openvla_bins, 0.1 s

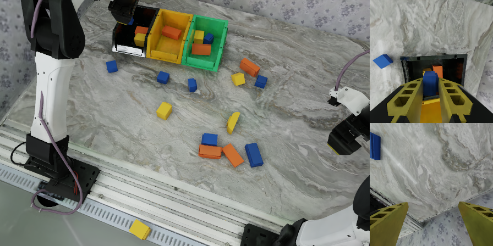R 401 30 625, 1 45 90, 82 -51 25, 92. L -186 -341 821, -17 21 96, 26 -93 25, 22. Camera 704, 0 -44 -90

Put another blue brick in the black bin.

128 128 128 128 128 128 255 128 127 132 130 129 127 31
